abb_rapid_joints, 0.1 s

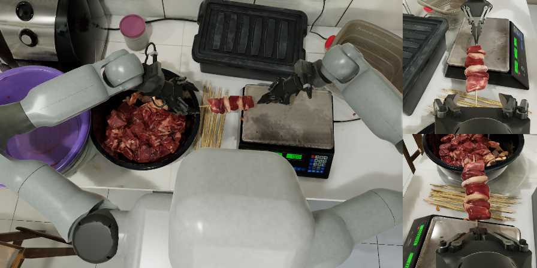R joints 45 26 -84 94 46 -13 -70, 449 -170 169, -7 57 -82, 99 13 0, 3. L joints 134 33 -101 -112 -68 34 36, 418 37 222, 9 -68 -73, -99 -14 0, 77. Camera 11 4 1141, 31 2 -95, 6 -100 0
T_ROB_R: MoveAbsJ [45.2,26.1,-83.6,93.9,45.8,-13.3,-69.6], vmax, fine, tool0;
T_ROB_R: g_MoveTo 3.3;
T_ROB_L: MoveAbsJ [133.9,32.9,-101.0,-111.9,-67.9,33.7,35.8], vmax, fine, tool0;
T_ROB_L: g_MoveTo 77.3;

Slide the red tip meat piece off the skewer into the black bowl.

T_ROB_R: MoveAbsJ [45.3,25.8,-83.7,94.2,45.7,-13.5,-69.6], vmax, fine, tool0;
T_ROB_R: g_MoveTo 0.0;
T_ROB_L: MoveAbsJ [133.5,35.0,-100.4,-111.7,-68.5,34.2,34.2], vmax, fine, tool0;
T_ROB_L: g_MoveTo 76.6;
